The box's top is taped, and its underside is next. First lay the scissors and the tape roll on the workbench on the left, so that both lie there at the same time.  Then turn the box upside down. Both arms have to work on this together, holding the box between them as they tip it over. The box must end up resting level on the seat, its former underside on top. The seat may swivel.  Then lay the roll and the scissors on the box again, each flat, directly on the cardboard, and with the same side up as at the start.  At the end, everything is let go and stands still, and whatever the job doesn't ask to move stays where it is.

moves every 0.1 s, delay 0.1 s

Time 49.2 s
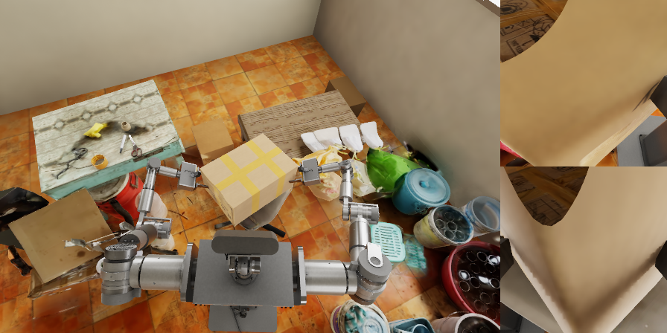C562 R565836413410544498504513599072e619780340 L452836402589545499505489401071e388799324

R497508500505498500500e496498501 L503509501503501501500
R496504501504499500500 L503505500
R496502501503499499500 L503504500501500501500
R497505500503499498500 L503505500501500502500
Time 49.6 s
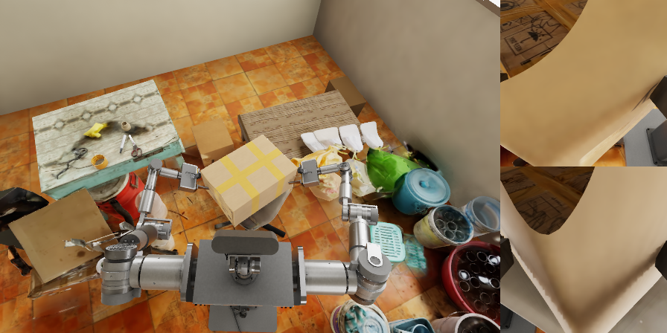C562 R565840413411545499503509600072e619781340 L451840402588547500504492400071e388799323

R497506500503499498500 L503506500502500502500
R496506499503499499500 L503505500
R496504500502499499500 L503504500501500501500
R496504500502499499500 L503504501501500502500
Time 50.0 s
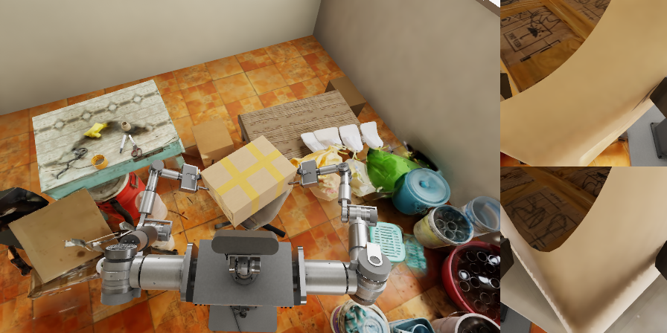C562 R564843413412548500503507600072e619782339 L451843402587550501504494400071e388800322

R496503500502499499500 L503503500
R497502499502499499500 L503502500501500501500
R497502499 L503502500
R496502500502499499500 L504502500501500501500
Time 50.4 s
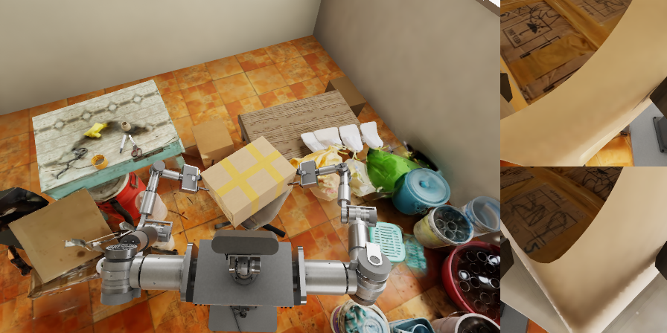C562 R564844413413550500503506600072e618783338 L451845402585552502505496400071e388801322

R496502500 L504501500
R496501499503498500500 L503501500
R497500500503498500500 L503501500501501501500
R497501500503498500500 L503501500
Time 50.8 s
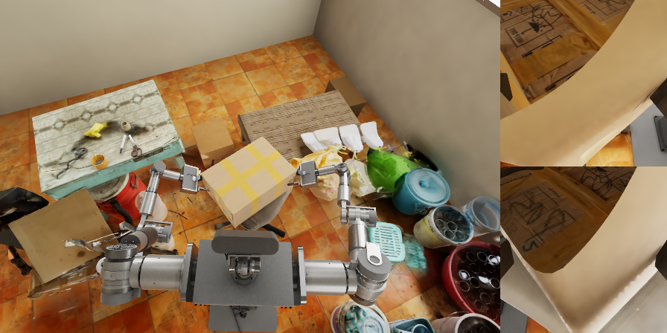C562 R564845413414551501504505600072e618784338 L451845402584554502506496400071e389801321

R497501500503499500500 L503501500
R497500500503498500500 L503501500502501500500
R497501499503498500500 L503501500
R497500499503498499500 L502501499501501501500
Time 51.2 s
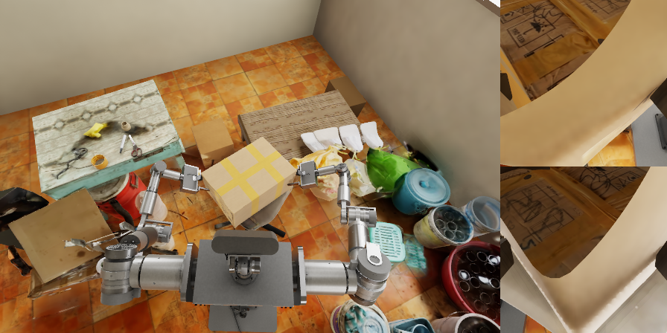C562 R565846414415552501504504600072e618784337 L451846403584554503505497400072e389801321

R497500499503498499500 L502501499
R498501500503498500500 L502502500502500501500
R498501499 L502502500
R498500499 L503501499
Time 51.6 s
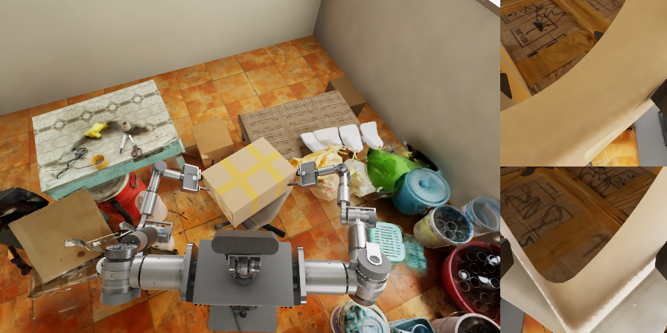C562 R565847414415553501504503600072e618784337 L451845404583555504505499400072e389801321

R497500499 L502501499
R497499500 L502501500
R497499500 L502500500
R497499499 L502499499
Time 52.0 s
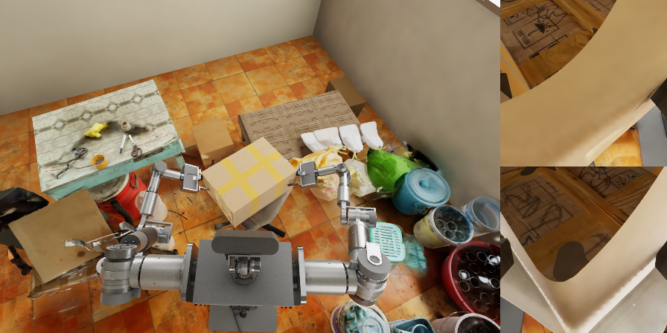C562 R565847414415553501504503600072e618784337 L451845404583555504505500400072e389801321

R497499499 L502499499
R500500500500500500500 L500500500
hold
R499500500 L500499500
R500500500 L499499499
